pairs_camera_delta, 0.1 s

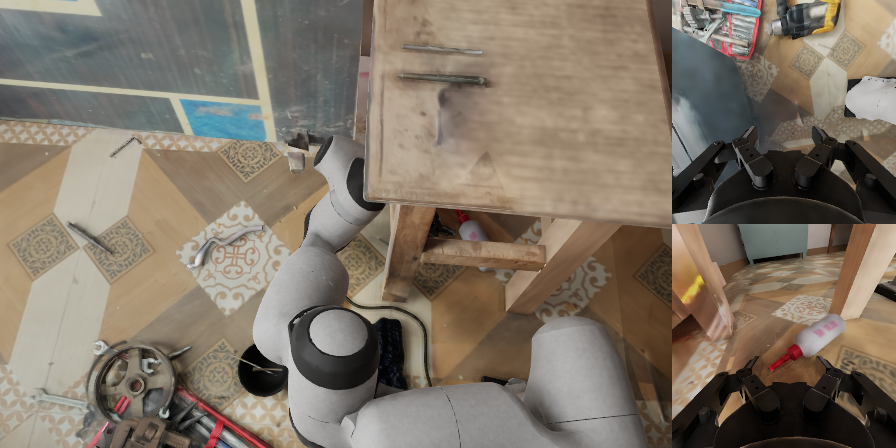R 253 -24 1136, 85 35 41, -23 92 -31, 85. L -129 680 501, -4 41 91, 96 26 -7, 85. Camera 1057, 0 -40 -92

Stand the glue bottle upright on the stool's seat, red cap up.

R: position x=+0 y=+1 z=-2 rotation rx=+0.0 ry=-0.5 rz=+0.5 grip=+1
